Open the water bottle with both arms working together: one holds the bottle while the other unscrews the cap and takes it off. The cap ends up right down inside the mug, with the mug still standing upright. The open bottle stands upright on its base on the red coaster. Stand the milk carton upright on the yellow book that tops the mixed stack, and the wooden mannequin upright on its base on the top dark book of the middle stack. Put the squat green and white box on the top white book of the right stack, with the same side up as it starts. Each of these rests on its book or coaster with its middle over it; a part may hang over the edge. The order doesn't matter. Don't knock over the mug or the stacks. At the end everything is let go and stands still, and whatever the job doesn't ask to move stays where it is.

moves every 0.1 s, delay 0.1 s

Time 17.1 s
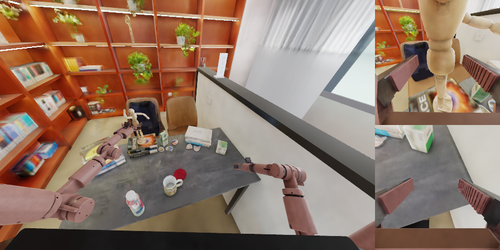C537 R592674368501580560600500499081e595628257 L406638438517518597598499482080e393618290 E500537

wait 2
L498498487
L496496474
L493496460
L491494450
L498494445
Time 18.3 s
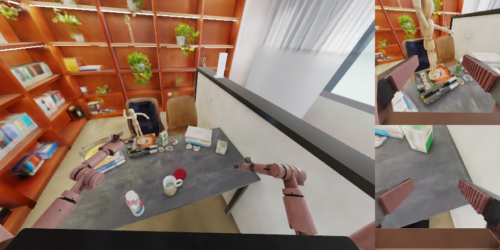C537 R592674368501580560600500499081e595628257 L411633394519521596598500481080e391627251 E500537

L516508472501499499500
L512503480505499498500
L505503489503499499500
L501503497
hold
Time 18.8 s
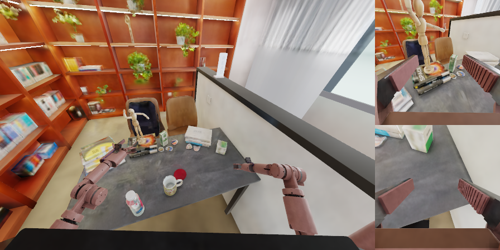C537 R592674368501580560600500499081e595628257 L416635385518517597598499482080e401626239 E500537

hold
B506501500
B511502500
B515503500
B518504499
B519504499
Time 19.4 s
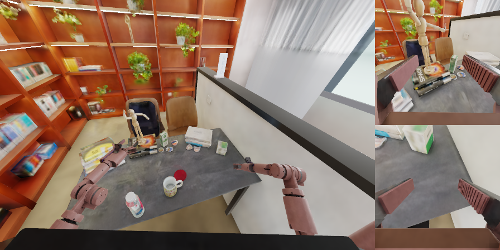C537 R591674369501580560600500499081e594628257 L416635386518517597598499482080e401626239 E500537

B519505499
B519504500
B519504500
B519504500
B519504500
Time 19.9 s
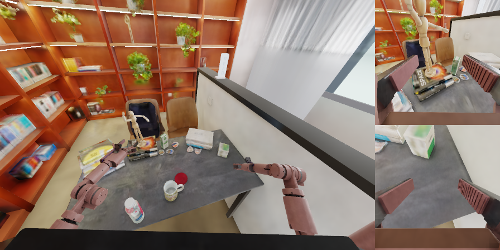C538 R594679374500580560600500500081e599632262 L419640388517517597599499483080e406631242 E500537

B519505499
B519504499
B519504500
B519504500
B519504499
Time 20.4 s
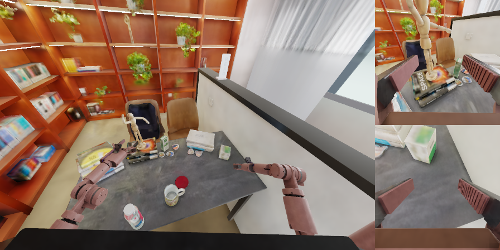C538 R598676371502580560600500498081e599629259 L423637390519517597598499481080e406628244 E500537

B519504499
B519504499
B519504499
B518505499
B518505500
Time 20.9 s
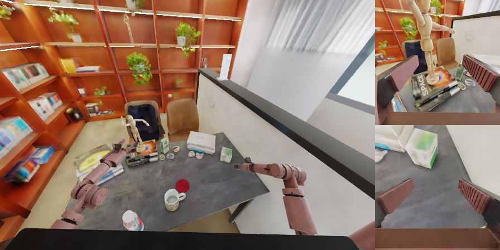C537 R591671371501580560600500499081e595625259 L416632387517517597598499482080e401624240 E500537

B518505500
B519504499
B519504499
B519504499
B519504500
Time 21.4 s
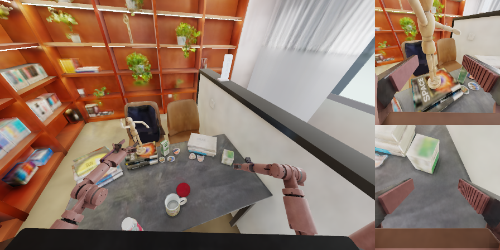C538 R591677366500580560600500500081e595631254 L416638381517517597599499483080e402630234 E500537

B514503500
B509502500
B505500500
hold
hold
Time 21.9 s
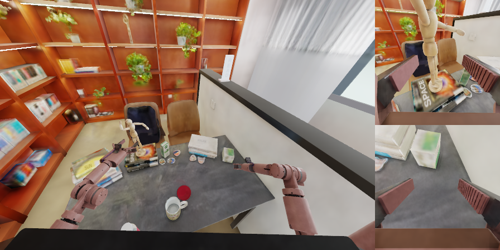C538 R597675370500580560600500500081e602629259 L422636385517517597599499483080e409627238 E500537

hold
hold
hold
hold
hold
